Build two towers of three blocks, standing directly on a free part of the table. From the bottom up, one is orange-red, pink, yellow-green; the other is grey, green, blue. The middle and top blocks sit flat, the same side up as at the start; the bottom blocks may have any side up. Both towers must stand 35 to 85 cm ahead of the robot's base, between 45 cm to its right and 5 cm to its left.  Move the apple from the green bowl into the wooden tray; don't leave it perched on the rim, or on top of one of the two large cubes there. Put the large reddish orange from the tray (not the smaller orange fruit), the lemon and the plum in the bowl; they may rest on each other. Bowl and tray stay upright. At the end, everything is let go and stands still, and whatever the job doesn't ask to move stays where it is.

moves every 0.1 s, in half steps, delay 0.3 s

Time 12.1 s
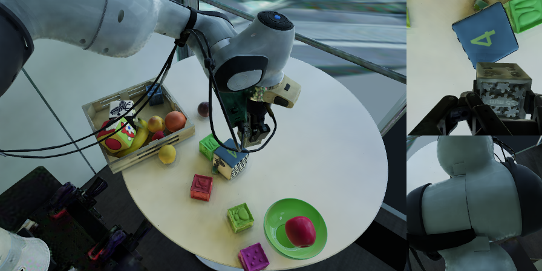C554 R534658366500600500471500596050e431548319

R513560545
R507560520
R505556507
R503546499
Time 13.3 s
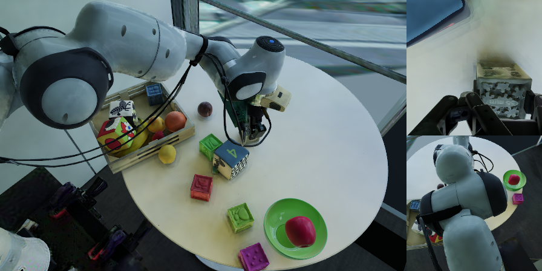C554 R539685385499600500471500596054e442572330

R498496499
hold
hold
hold
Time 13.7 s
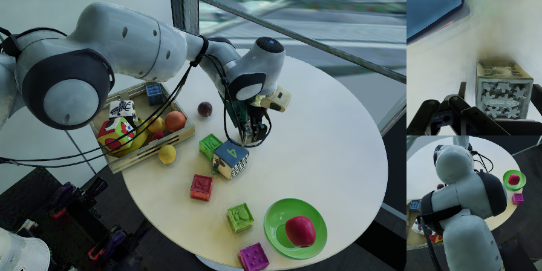C554 R539685385500600500471500596078e442573330

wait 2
R500472500
R500444500
R477418489499526502500
R454416475497552501500
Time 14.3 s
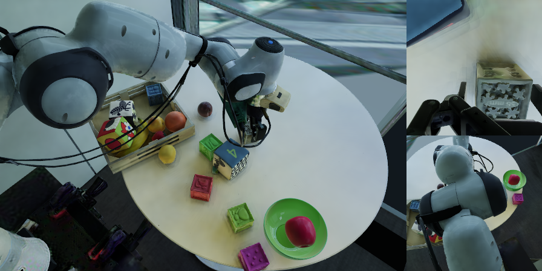C554 R539685385500600500471500596078e441571330

R429442467497566501500
R419464464498574499500
R418492459498576499500
R418500459499578497500
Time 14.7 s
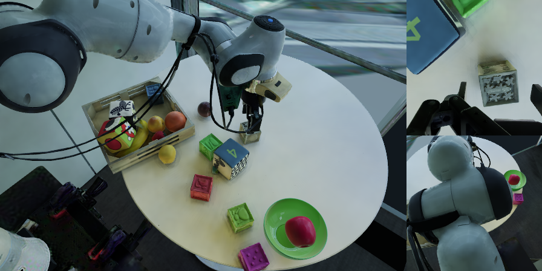C554 R533669382499600500498500600078e434559328

R417518460501574498500
R418534459501570498500
R447544471498548499500
R477542489498524499500
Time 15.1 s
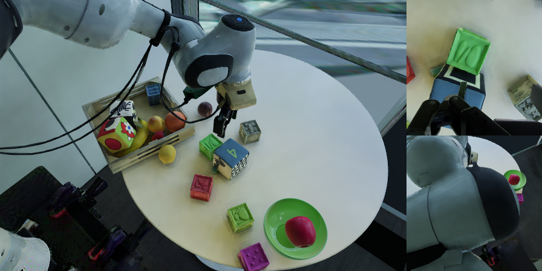C554 R516666374499600500553501585078e421546325

R499522502500512500500
R504508500
R502496504
hold
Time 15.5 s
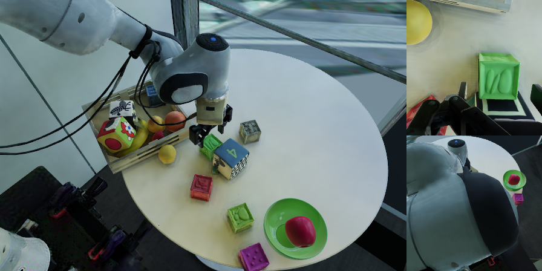C554 R506674368500600499577501564078e416542325

hold
hold
R501514503500494500500
R501530505500488500500
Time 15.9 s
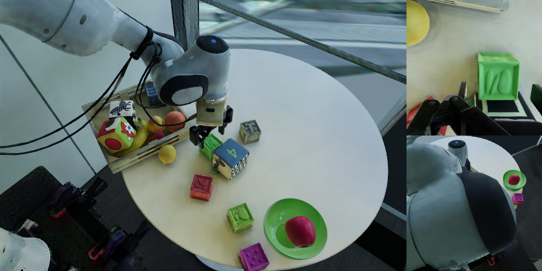C554 R506675369500600500577500564078e416543326

R502540504500494500500
R502538504
R502526504
R502522504
R502516501
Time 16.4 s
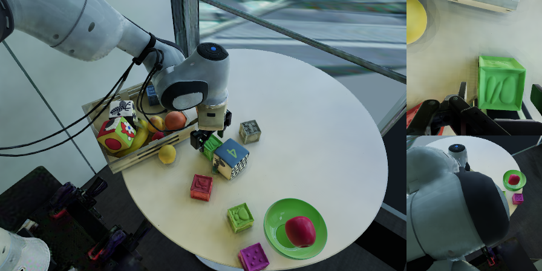C554 R506680369500600499574501567078e418545328

R502512501
R501506503501498498460
R501504503501498498460
R500502500502500501460
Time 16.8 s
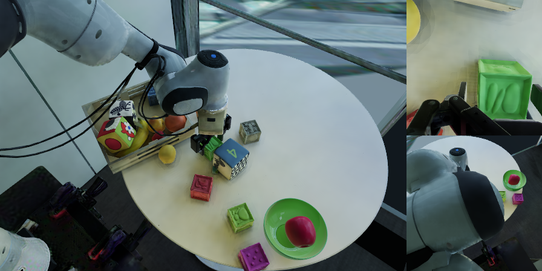C554 R506685369500600499574501567078e419548329

R500500500502500501460
R500500500500500500460
R500502500500500500460
R500502500500500500460
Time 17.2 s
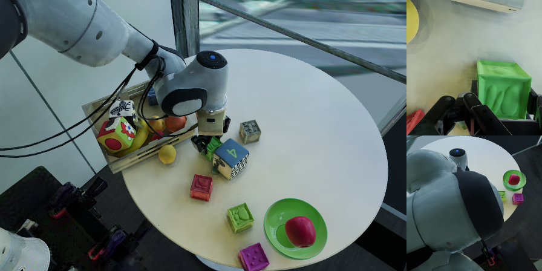C554 R506685369500600500574500567052e420548330

R500502500500500500460
R500472500
R500444500
R498398499
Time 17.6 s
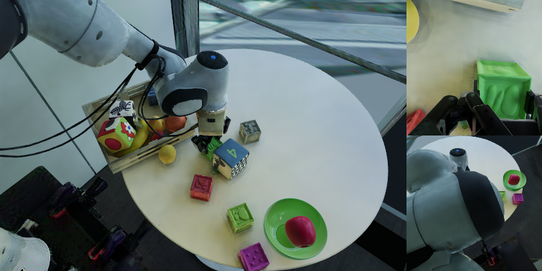C554 R506685369500600500574500567050e419547329

R496378495
R514400504497486501490
R531434511497470501490
R563476527498446499490
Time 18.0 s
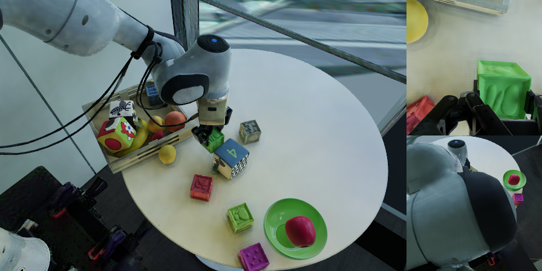C554 R506671370500600500574500567050e417543325

R580488538500426500490
R584498538501422503490
R581500536498422503490
R579506539499424502490
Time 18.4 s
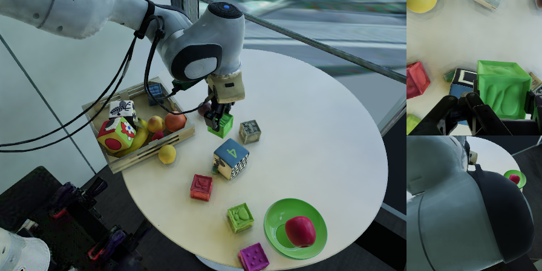C554 R515658374501600500549500587050e418541322

R581514543500426500490
R563522530501448503490
R544524519499470502490
R517508510500486500490
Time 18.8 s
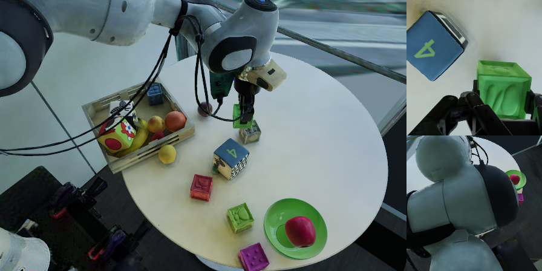C554 R532660382501600500491500600050e431554326

R503498506
R497494498
R498496499
hold
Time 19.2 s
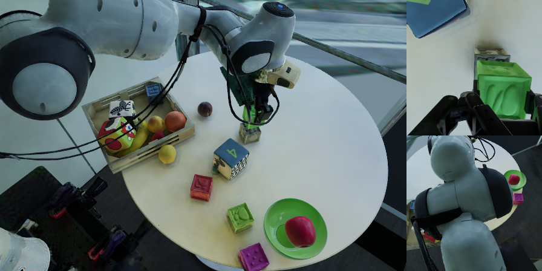C554 R540664386500600500471500596050e439564328

hold
hold
hold
hold
hold
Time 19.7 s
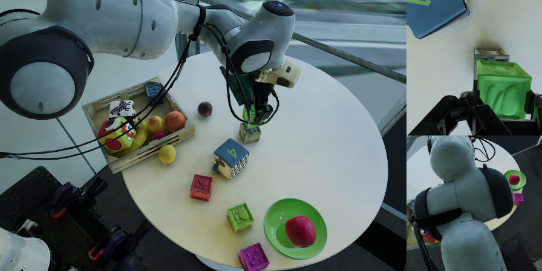C554 R539664386500600500471500596050e439564327

R499512497
R499528495499502502490
R500536496
R503532502
R502518504
R501510503
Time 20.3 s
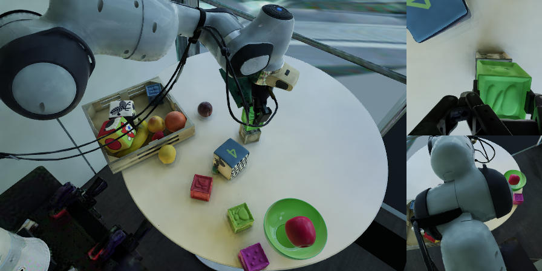C554 R539667385499600499472501596050e439564328

R502508501503500499529
R502506501503500499529
R501504503500500500529
R501500503500500500520
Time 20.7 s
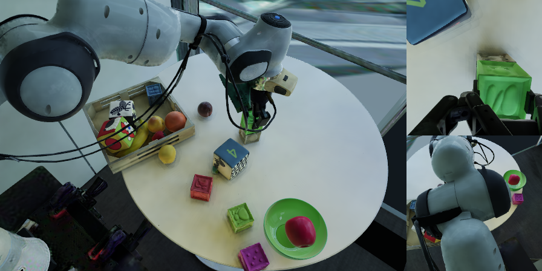C554 R539671385500600499472501596050e439566328

R501500503500500500511
hold
hold
hold
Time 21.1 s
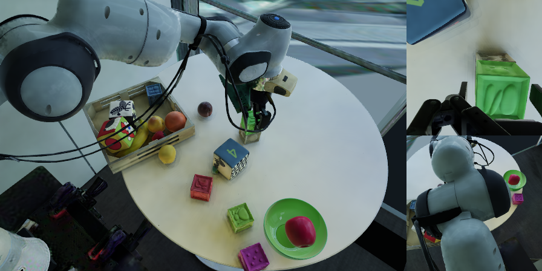C554 R539671385500600499472500596078e439566328

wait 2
R500476500
R500452500
R481434505
R463438511
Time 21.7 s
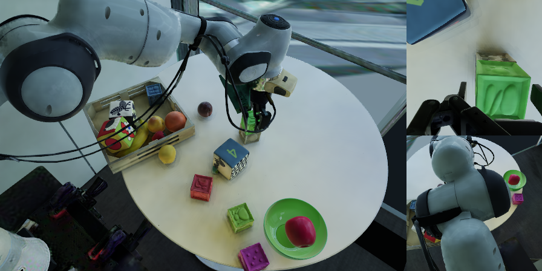C554 R539671385500600500472500596078e439566328

R425466530
R397484542
R383498550
R385500546
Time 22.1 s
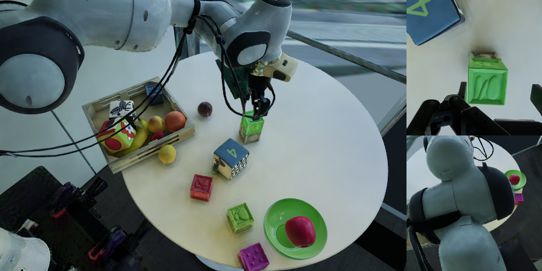C554 R534659388500600500472500596078e435559327

R390506542
R389510544
R387514547
R387514547
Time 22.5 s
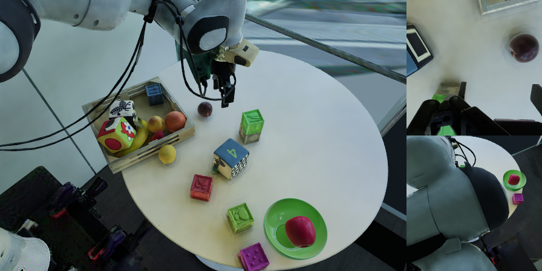C554 R510658399500600500472500596078e423549329

R390518545
R391520543500502500500
R392526546
R392528546
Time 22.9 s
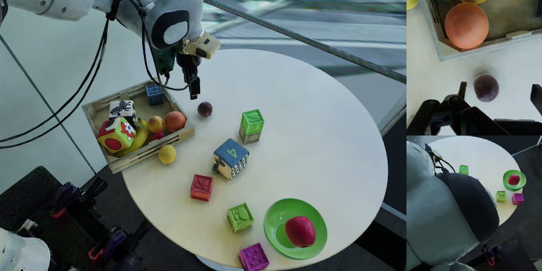C554 R486661410500600500472500596078e413544330

R402532540
R412536536
R446534524
R471530513
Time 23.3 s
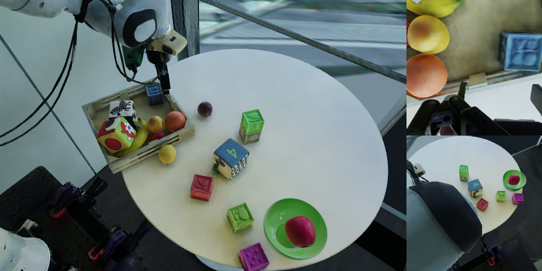C554 R463667421499600500473500596078e406543332

R495514501
R498504499
hold
hold
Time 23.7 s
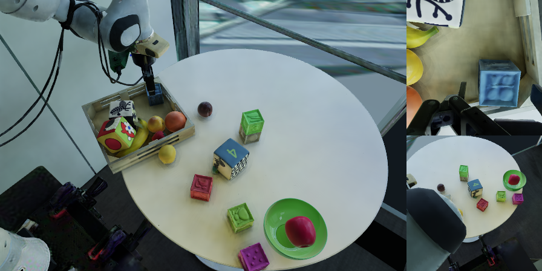C554 R452673425500600500473500596078e402545336

hold
R498512499500498500500
R499524502500494500500
R501534503
R502532501
R501524503
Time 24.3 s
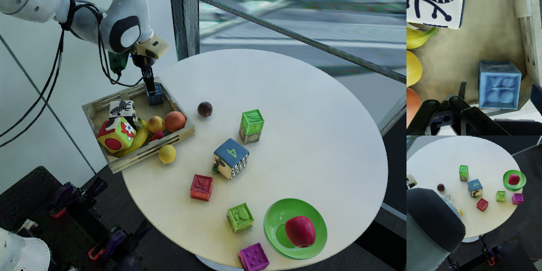C554 R452674425500600499472500596078e402546336

R499520502
R501516503
R501510503
R501502503500500500460
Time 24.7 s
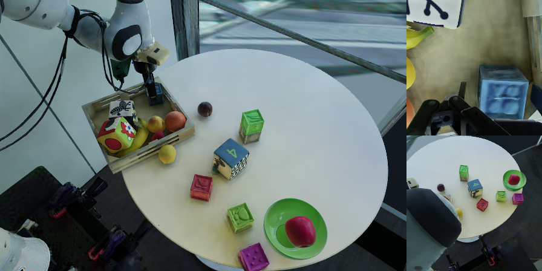C554 R452680425500600499470501596078e403548339

R499502502500500500460
R500502500500500500460
R500502500500500500460
R500502500500500500460
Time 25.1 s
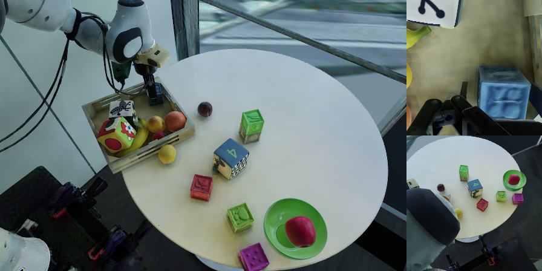C554 R452682426500600500470500595070e404549339

R500502500500500500460
R500502500500500500460
R500476500500500500460
R500448500
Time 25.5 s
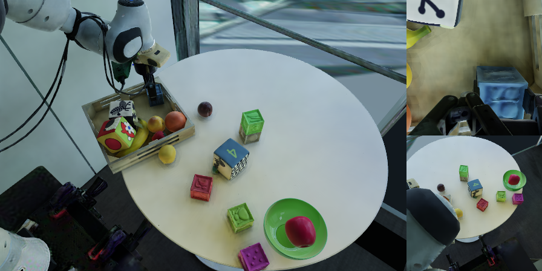C554 R452682426500600500470500595050e404549339

R502412497
R504396493
R540414475
R575432458
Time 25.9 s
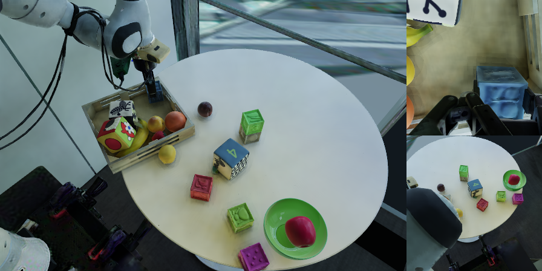C554 R452676426500600500470500595050e403547337

R607452444
R609454445
R606460446
R607464447
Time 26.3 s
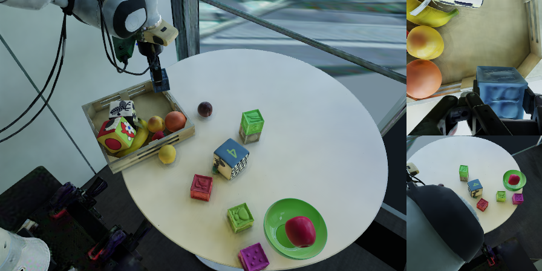C554 R463659420500600500471500596050e404540329

R613470446
R614472448500502500490
R612476447
R610478446
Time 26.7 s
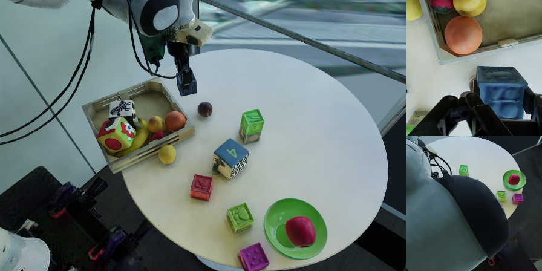C554 R487651408501600500471500596050e411540326

R613482446
R617486446
R609494453
R601500455
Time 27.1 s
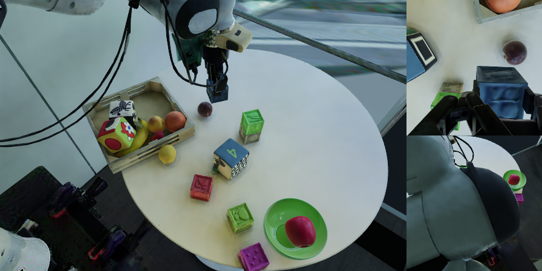C554 R511647396501600500472501596050e420544325

R568510470
R541514482
R512508500
R503498502
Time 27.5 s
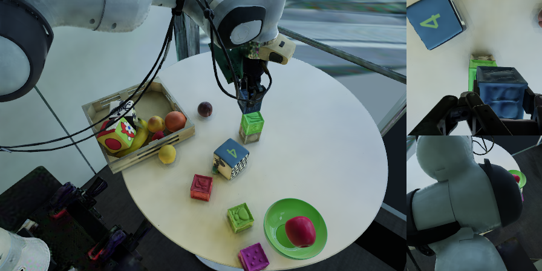C554 R534647385501600500472500596050e431553325

R500492500
R498494499
R498494499
hold
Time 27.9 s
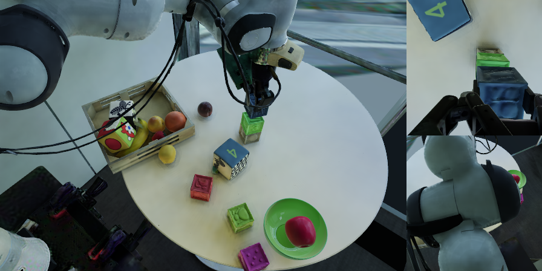C554 R537649384501600500472501596050e434556325

hold
hold
hold
R499514502500510500490
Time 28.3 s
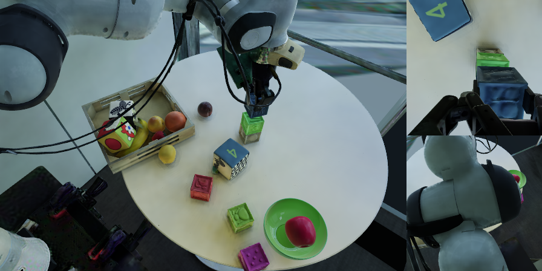C554 R537648384500600500472500596050e434556325

R499528502500518500490
R503536502500510500490
R503532502
R503518502
R502510501
R502506501500500500529
